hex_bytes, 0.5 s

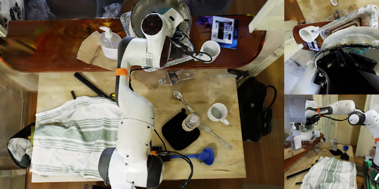R 115 1128 542, 25 92 31, -97 23 10, 10. Camera 1445, 0 97 24, 100 0 0

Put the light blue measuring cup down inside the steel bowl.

7FE8018008027F97FEFFD
